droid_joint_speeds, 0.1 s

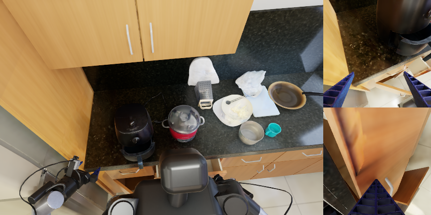R joints 47 -49 12 -126 -65 9 -25, 187 -246 -102, 68 29 -67, -70 -1 -71, 0. L joints 65 51 68 -129 126 52 137, 247 410 188, 75 -34 -57, -40 -92 2, 103. Camera -120 46 1192, 56 -3 -82, -10 -99 -3

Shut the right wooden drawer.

[-0.23, 0.53, -0.21, 0.04, 0.35, 0.42, 0.20, 1.00, 0.00, 0.00, 0.00, 0.00, 0.00, 0.00, 0.00, 0.00]
